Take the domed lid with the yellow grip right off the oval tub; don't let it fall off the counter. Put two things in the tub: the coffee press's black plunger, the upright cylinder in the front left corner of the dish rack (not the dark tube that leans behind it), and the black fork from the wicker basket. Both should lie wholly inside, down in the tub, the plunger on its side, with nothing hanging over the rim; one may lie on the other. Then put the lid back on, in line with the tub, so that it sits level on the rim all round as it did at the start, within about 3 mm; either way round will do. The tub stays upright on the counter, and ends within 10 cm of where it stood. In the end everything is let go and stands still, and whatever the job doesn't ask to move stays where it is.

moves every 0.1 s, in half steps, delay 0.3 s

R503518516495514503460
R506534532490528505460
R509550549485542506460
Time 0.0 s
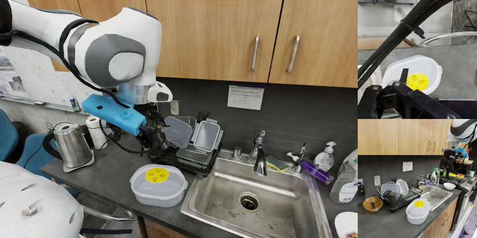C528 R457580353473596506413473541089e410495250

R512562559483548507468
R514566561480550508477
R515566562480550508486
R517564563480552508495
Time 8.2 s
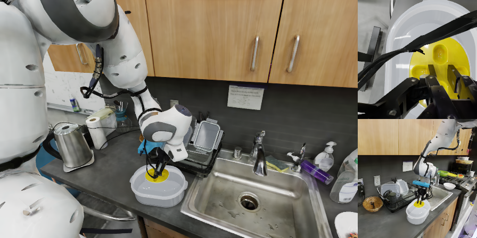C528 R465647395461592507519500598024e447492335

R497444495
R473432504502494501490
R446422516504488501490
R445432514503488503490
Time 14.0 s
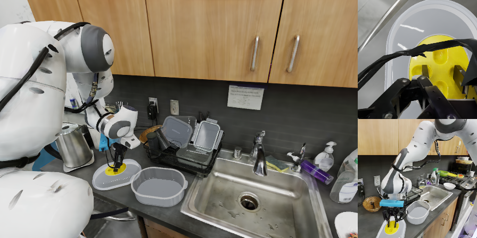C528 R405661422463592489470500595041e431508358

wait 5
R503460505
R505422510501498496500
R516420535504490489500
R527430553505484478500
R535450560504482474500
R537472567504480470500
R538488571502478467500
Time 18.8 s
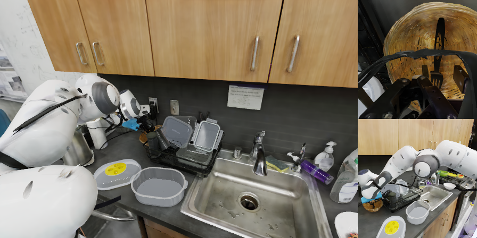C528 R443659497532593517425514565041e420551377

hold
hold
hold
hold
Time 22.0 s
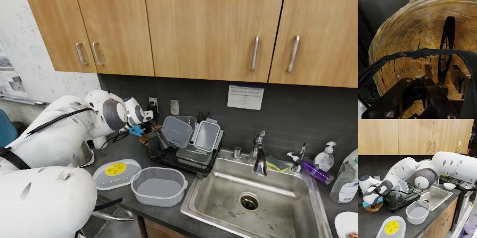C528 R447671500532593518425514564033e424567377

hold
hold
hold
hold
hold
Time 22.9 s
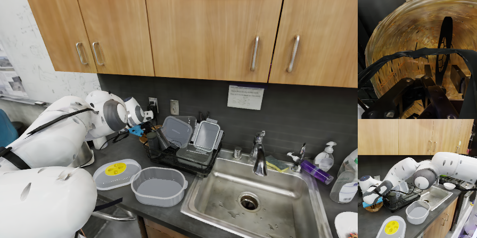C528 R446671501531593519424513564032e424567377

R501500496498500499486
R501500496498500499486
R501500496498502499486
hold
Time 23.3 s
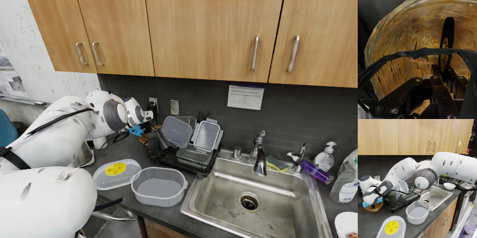C528 R446671501531593519424513564014e424567377

hold
hold
hold
hold
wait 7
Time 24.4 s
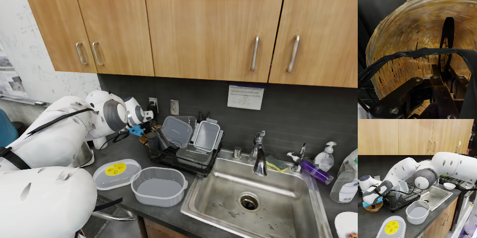C528 R446671500531593518424513564014e424567377

hold
R492462499
R482426496
R471392484
R462370469
R455390437500504500490
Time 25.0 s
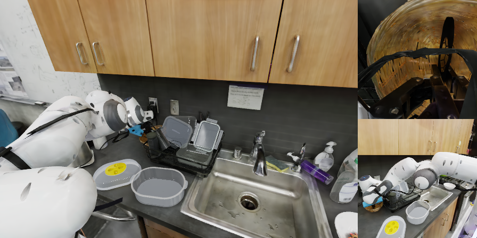C528 R446671501531593518424513564014e424566377

R452420410500508500490
R450450391500508500490
R464472406
R467482403501506498490
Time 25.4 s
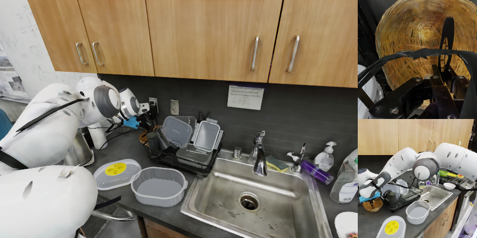C528 R441656500531593518425512565014e420553377

R467482401503506499490
R463482395504506499490
R467478414504504499490
R464476412504504499490
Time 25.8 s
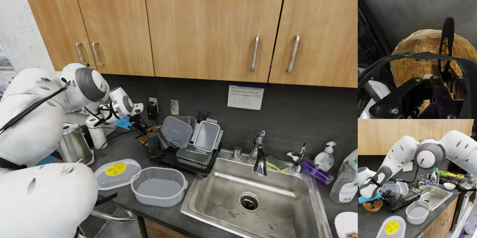C528 R435654489532593515428513568014e413538373

R460474409506504500490
R457476402506504500490
R464478417506502500490
R461478414506502500490
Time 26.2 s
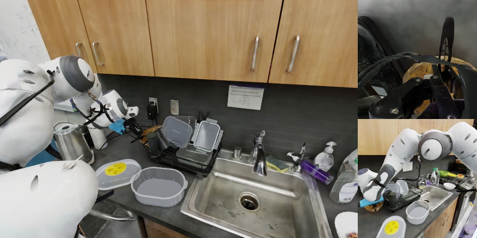C528 R430654478533593514432514572014e408530369

R460476411506504502490
R456476403506504502490
R463478420506502502490
R460478417506502502490
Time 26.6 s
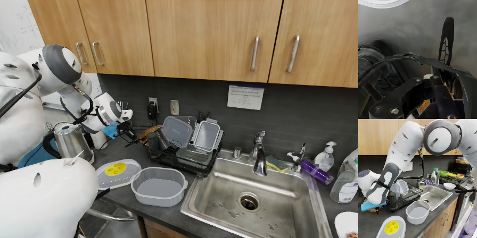C528 R425654467534593513435514574014e403523364

R459478413508504502490
R456478403508504502490
R463478420506502502490
R467478414505504504490
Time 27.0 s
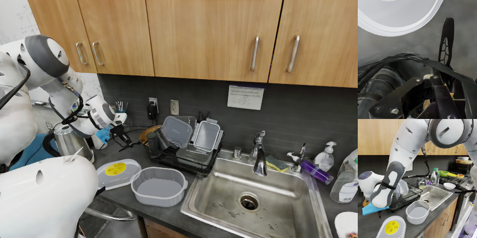C528 R420653457535593512438514577014e399517359

R473480409507508504490
R477480398509510505490
R481482418507506504490
R493482413507510504490
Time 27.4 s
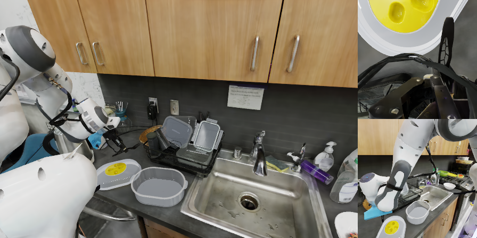C528 R415653446536593510442514580014e395513354

R508482410509516505490
R520482401509522505490
R514484420508514507490
R522484425508516507490
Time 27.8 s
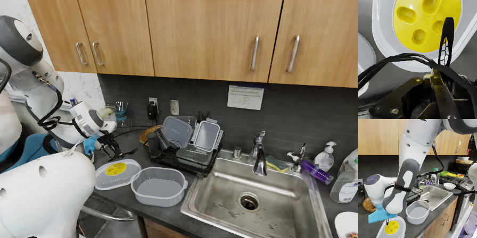C528 R414652435537592509448513585014e393508348

R536486430508520507490
R550486426508524507490
R535488440508516507490
R536488442510518509490
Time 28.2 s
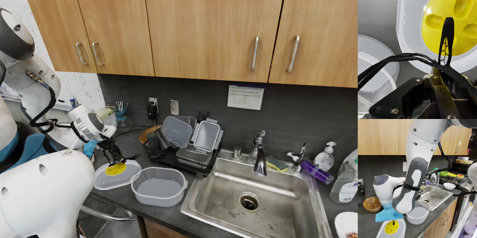C528 R420652424539592506459511591014e393505344

R540490442510520509490
R550490437510524509490
R534490448508518509490
R535492446510520509490
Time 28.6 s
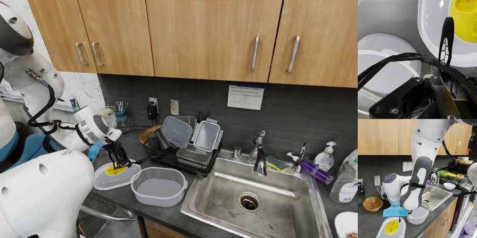C528 R428652417539592503470510595014e395502343

R537492445510522509490
R549494440510526509490
R535494452510520509490
R535494451509520511490
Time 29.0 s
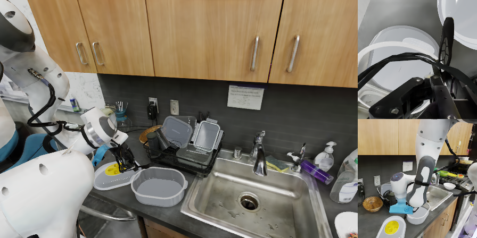C528 R439652409540592499484508598014e397501342

R540494450511522512490
R545494445511524512490
R536494455510520509490
R528494461510518509490
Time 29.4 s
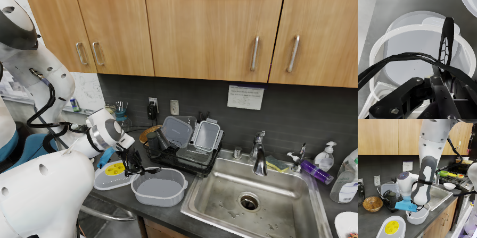C528 R449652402540592496496506600014e399500343

R518494466510516509490
R514496471510514509490
R511496474510510509490
R507496479510508509490
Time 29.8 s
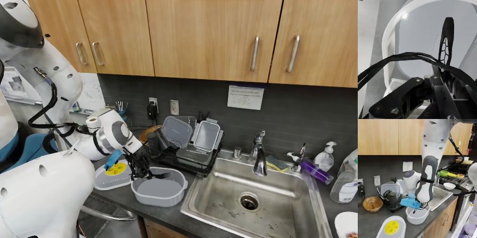C528 R458652395539592493509504600014e403499343

R502494482510506509490
R497494484510506509490
R496494486510504509490
R496494488510504509490
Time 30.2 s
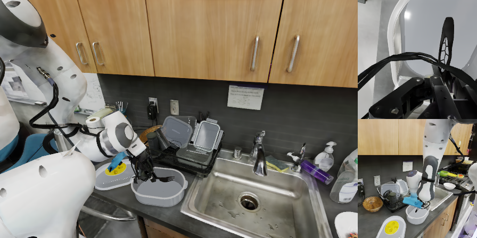C528 R463653392538592491515503599014e404499344

R496494488508504509490
R492494491508502509490
R487494494508500509490
R482494496508500509490
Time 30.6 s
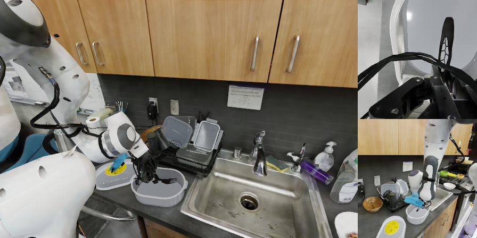C528 R465653390537592490519503598014e406498344

R480494498508498509490
R479494499508498509490
R479494499508498509490
R482494498506498506490
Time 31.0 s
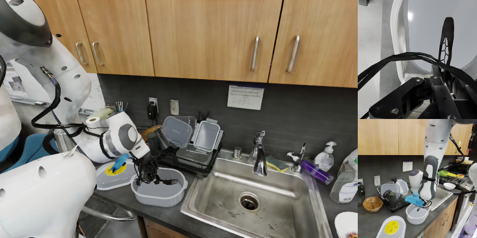C528 R466653389537592490521503598014e407498344

R486496498504498506490
R492498499
hold
hold
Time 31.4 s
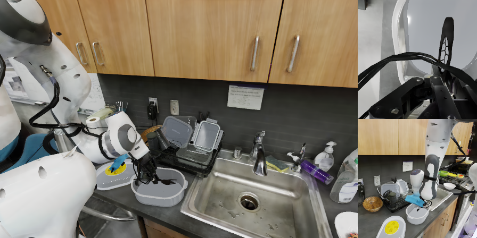C528 R464652389535594492521500598014e408497343

hold
R504504501
R504502501
R504502501
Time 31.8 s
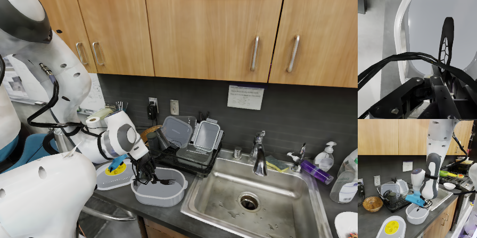C528 R463652389533594494521499598014e409496342

R504502501
R504502501
R504502501
R504502501
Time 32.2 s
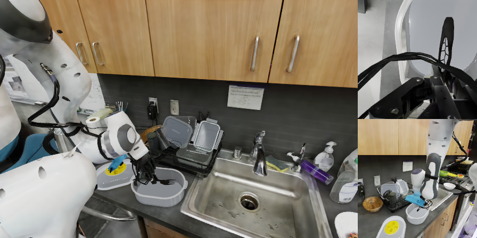C528 R463652389533594493520500598014e409496342

R504502501
R504502501
R504502501
R504502501
R503500503
R503500503
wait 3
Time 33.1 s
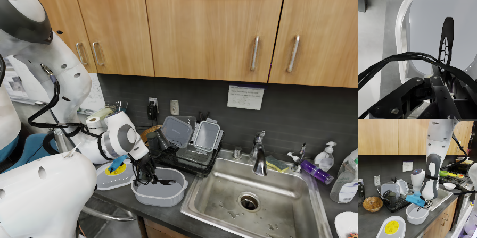C528 R464652389533594493520500598014e409496342

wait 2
R498528499
R498554499
R500552500
R504560499
R506558502
